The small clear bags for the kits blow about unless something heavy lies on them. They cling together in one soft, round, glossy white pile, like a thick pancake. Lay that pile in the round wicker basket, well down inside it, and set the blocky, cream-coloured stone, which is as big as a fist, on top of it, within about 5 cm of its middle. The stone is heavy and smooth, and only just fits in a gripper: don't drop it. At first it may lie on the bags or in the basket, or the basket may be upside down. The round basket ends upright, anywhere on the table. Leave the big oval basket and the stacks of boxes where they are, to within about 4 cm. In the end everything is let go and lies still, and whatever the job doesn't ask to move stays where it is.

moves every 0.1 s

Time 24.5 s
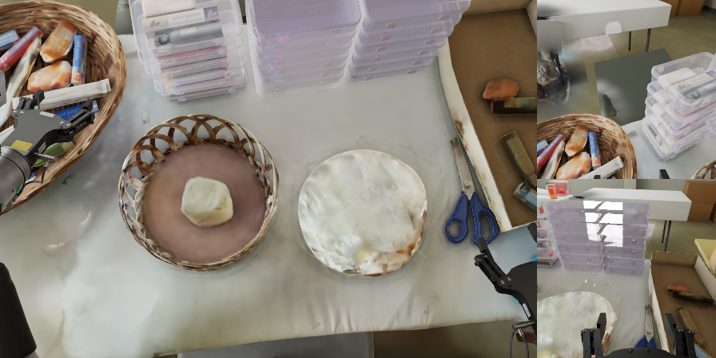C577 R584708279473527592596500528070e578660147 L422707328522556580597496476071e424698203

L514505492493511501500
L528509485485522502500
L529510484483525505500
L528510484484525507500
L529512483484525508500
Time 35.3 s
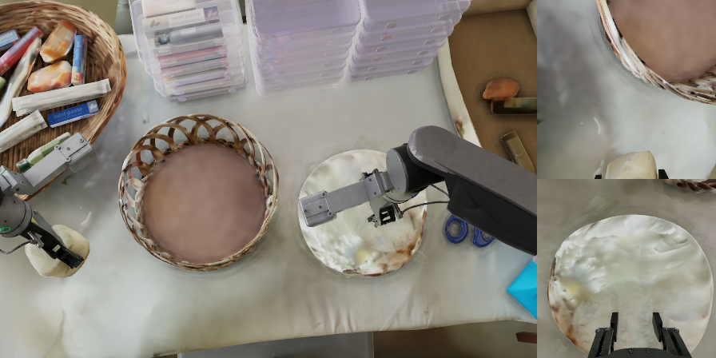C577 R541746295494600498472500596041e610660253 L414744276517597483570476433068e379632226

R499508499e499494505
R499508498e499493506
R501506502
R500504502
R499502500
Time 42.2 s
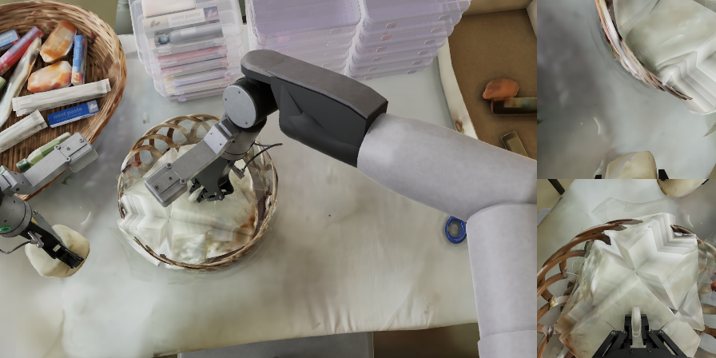C577 R468737297464587468435501576009e558651280 L414744276517597483570476433068e379632226

R488508491514498484492
R496506498512505485492
R506506506510513487492
R510509509508515489492
R509511507507515490492
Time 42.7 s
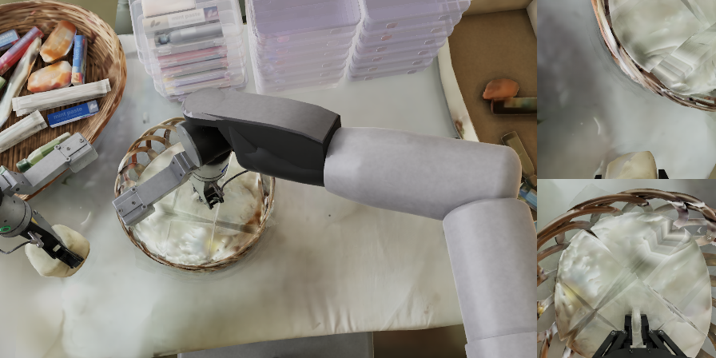C577 R470742299488599492451501587009e549647281 L414744276517597483570476433068e379632226

R502517501505514492492
R496522495502513494492e487525491
R496515495500508497492e493521493
R496507494499503501492
R498501498
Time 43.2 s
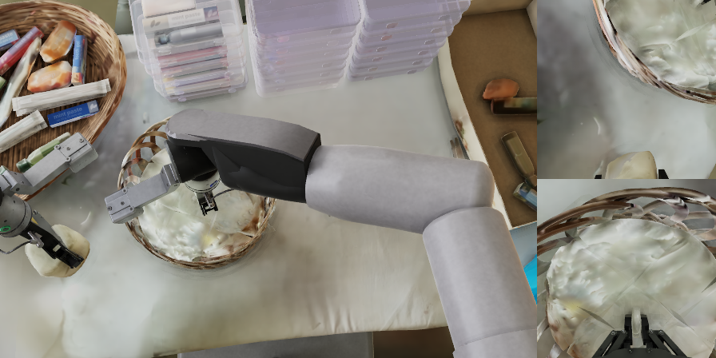C577 R470748299494600498464500593009e545653278 L414744276517597483570476433068e379632226

hold
hold
hold
R500501499499500500532
R500501500499500500532
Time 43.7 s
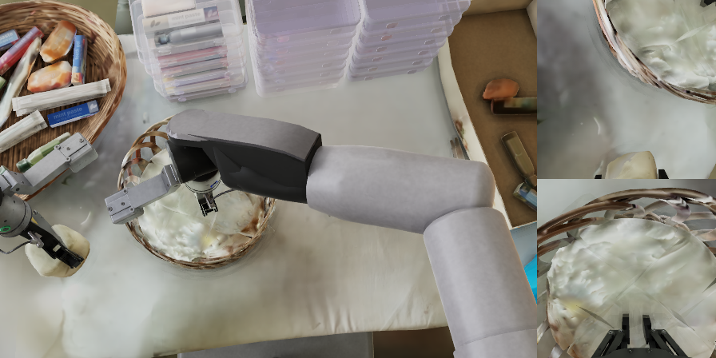C577 R470748298494600497464500593024e546653278 L414744276517597483570476433068e379632226

R500500500500500500525
R499500499500500500507
hold
hold
hold
R505486500
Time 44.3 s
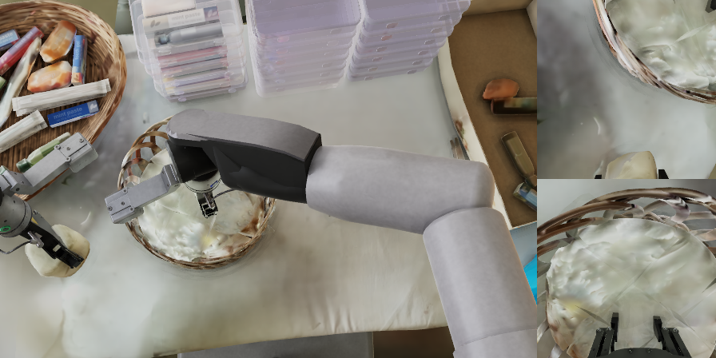C577 R470748298494600497464500593040e546653278 L414744276517597483570476433068e379632226

R511472499
R513463503
R509474504
R514478504500500502500
R523476500499500503500
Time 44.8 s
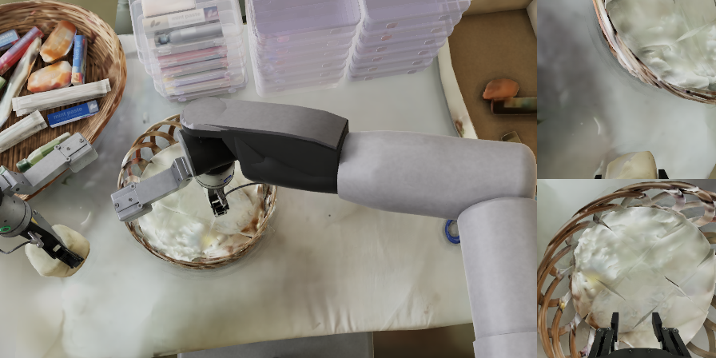C577 R475736297493600496464501593040e554646281 L414744276517597483570476433068e379632226

R528472503500500503500
R520480502
R530479501500500503500e539491496 L507477503500501500490
R544473498498500505500 L513454505500503500490
R546475502499501505500 L521455512502504500490
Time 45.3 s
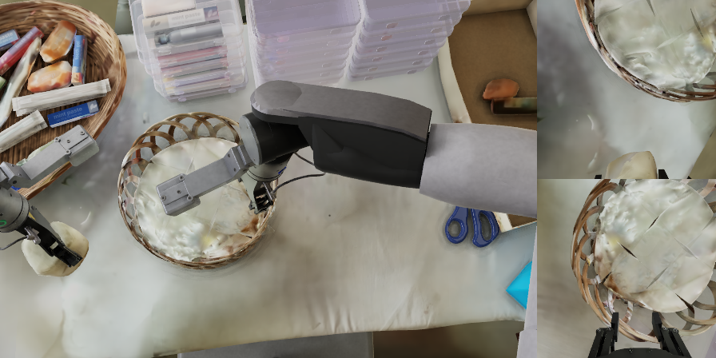C577 R492724296486599493463501593040e576640280 L417734277517597482568475431068e378630225

R538480502500501504500 L523467514502505500490
R535483499499501503500 L525473511500506500490
R525488501 L518481508500504500490
R525489502500500502500 L520486510501504500490
R530488499499500503500 L526487510500505500490
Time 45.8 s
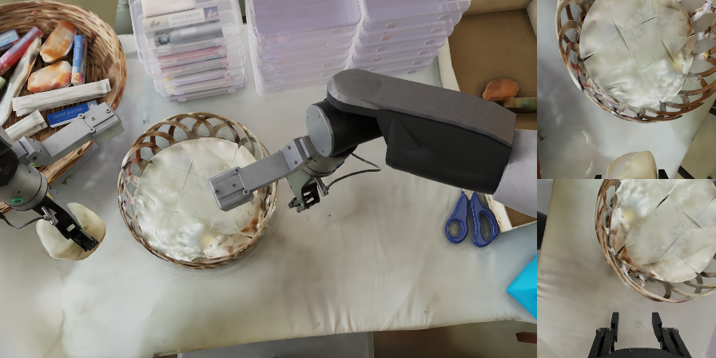C577 R507717296481598491463501593040e593636274 L428723282516597481563475427068e380627230

R537487500499501503500 L532485513501507500490
R526491500 L522489509501504501490
R522493501500501501500 L523494509500504501490
R524493499500500502500e519488484 L529497511499505500490
R528492501500501502500e522487481 L535496514500506500490
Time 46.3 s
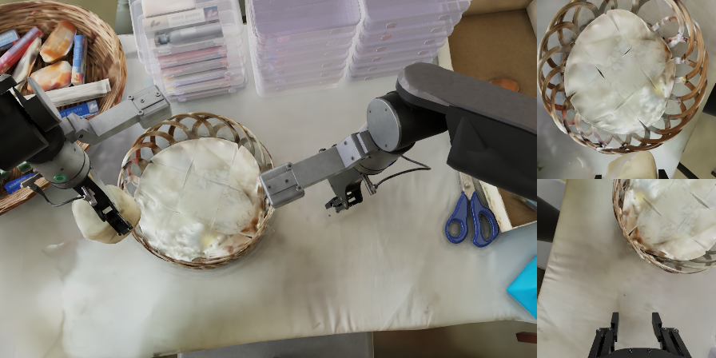C577 R520713295477597489463502593040e605632266 L442718288514597480557475421068e385625242

R521494502 L523497510500504501490e515490524
R509497501 L523501509500504501490e517490524
R502499500 L526505513501505501490
L532506514501506500490
Re500491500 L523505509500504500490
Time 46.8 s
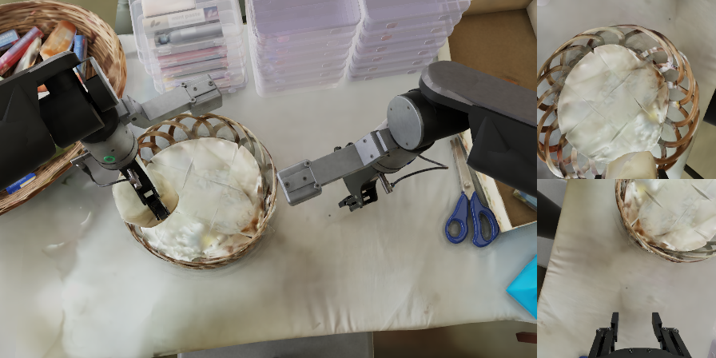C577 R524712295476597489464502593040e608630263 L456719294512597480550476417068e395623256

Re499490500 L522510509500504500490e522495523
R502498502 L526516510500504501490e528495527
L527518512500506502490
L519513508500504501490
L514519505499502500490
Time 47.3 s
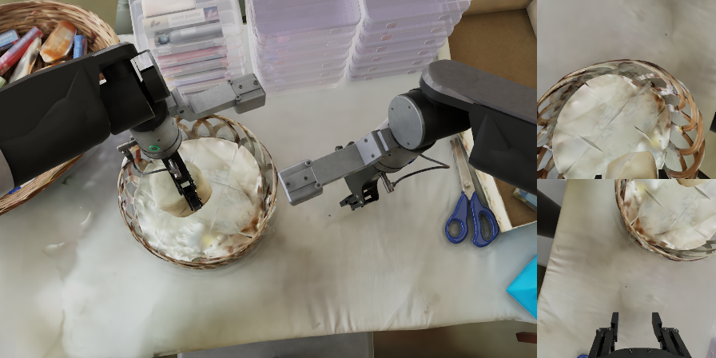C577 R524712295477597490464501593040e608628263 L467726299511597479545476414068e406624266

L512524505500501500490e521504515
L512525504500502501490e522502514
Re498492501 L507519503
Re498491501 L506515504
L504513501
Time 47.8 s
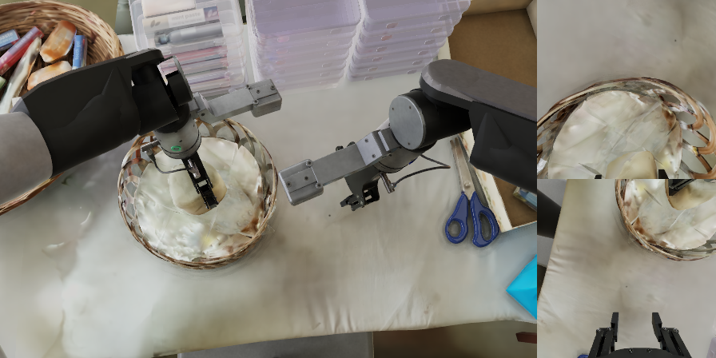C577 R524712295477597490464501593040e608626263 L472735301510597478543476413068e413626271

L502512500e510499505
L501510499e509497504
L499508501
L500507502
L500508500
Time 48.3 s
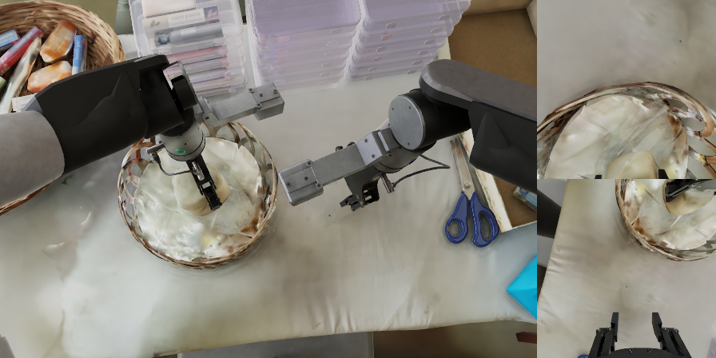C577 R524712295477597490464501593040e607626263 L473739301510597478543476413068e416627273

L500508500
L500507500
Re499494501 L500504500
Re499494501 L499502500
hold
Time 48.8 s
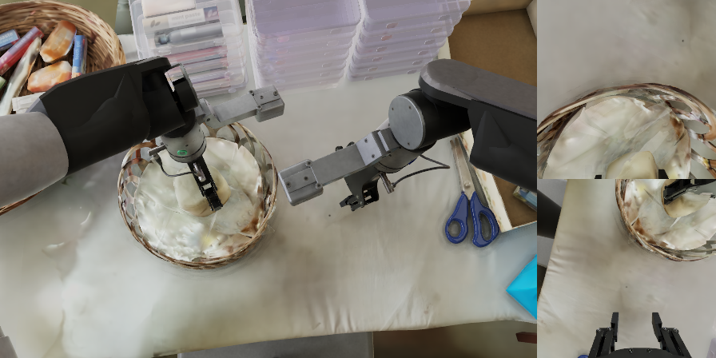C577 R524712295477597490464501593040e607625264 L473741301510597478544476413068e417628273

hold
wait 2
L500504500
L500506500
L500506499
L500506500
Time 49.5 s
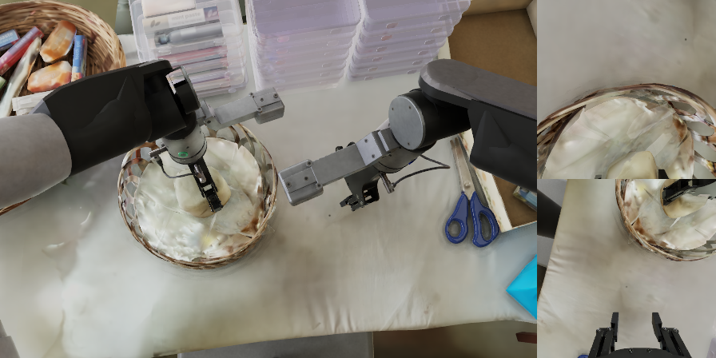C577 R524712295477597490464501593040e607625264 L473743301510597478543476413068e417629274

L500507500
L500507500
L500507500
L500507500
L500500500
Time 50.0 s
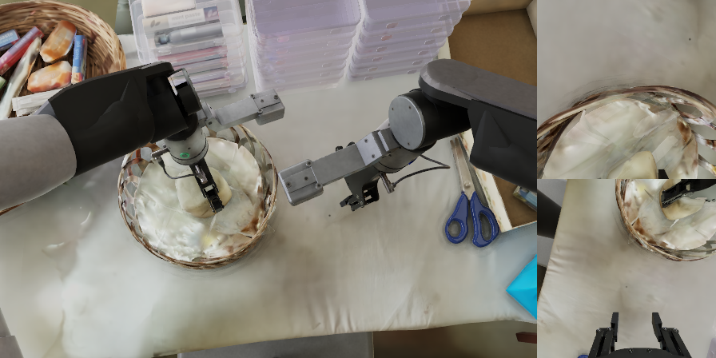C577 R524712295477597490464501593040e607625264 L473745301510597478544476413068e418631274

L500500500
L499500500
L499500499
hold
L499500499500500500514
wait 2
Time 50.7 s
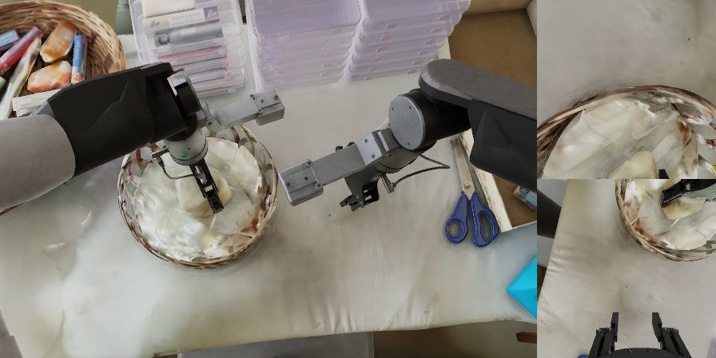C577 R524712295477597490464501593040e607625264 L473745301510597478543476413069e418630274

hold
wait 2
L498487503
L497475506
L495467508
L492465508
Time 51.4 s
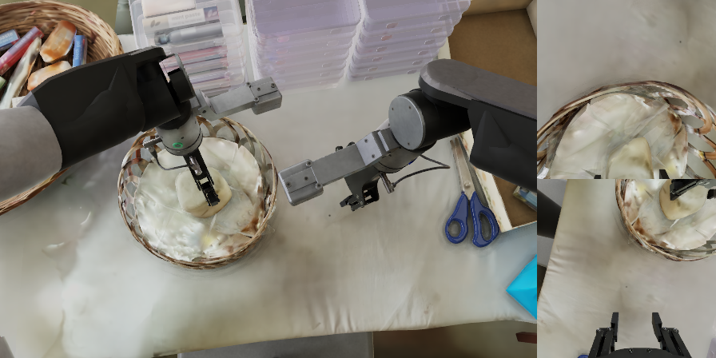C577 R524712295477597490464501593040e607625264 L472735303510597478543476413070e415624272

L481463507
L470462505
L464460504
L464459504
L479475503
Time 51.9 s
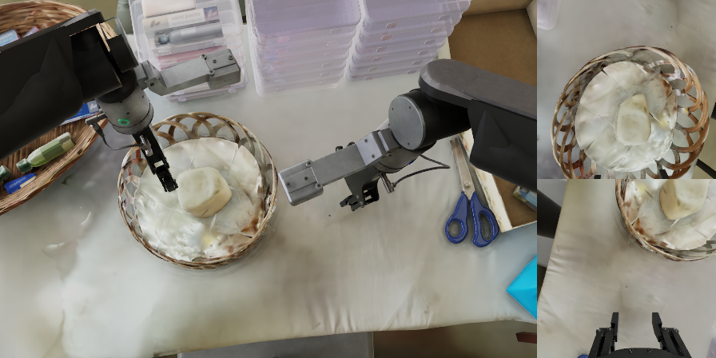C577 R524712295477597490464501593040e607625264 L457716304510597478544476413070e408611265

L493492502e494499495
Le497504499
L501501498
hold
hold
hold
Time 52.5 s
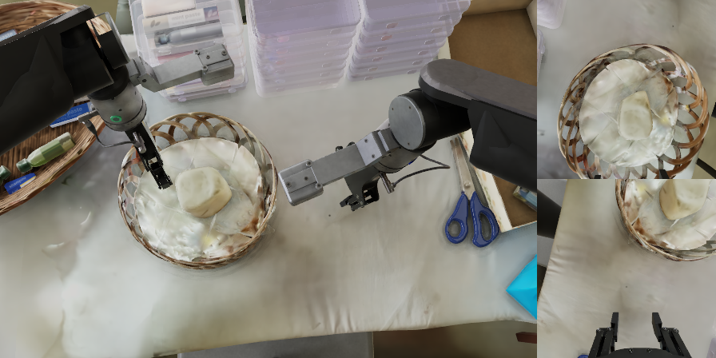C577 R524712295477597490464501593040e607625264 L456715305510597479544476413070e406611263

hold
hold
hold
hold
hold
